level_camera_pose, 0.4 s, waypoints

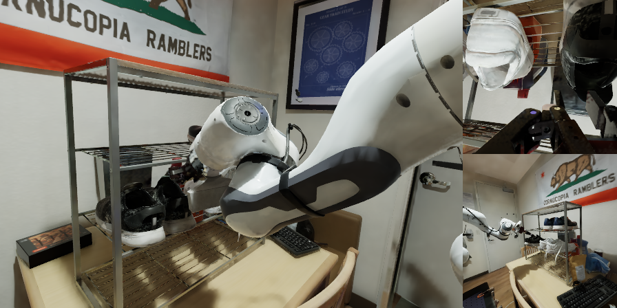R -102 176 603, -36 52 77, -88 8 -47, 29. Camera 541, 1 16 99, 100 -6 0
R474544401464552577412508453029

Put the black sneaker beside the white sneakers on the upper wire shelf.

R467554413461550578418520446028
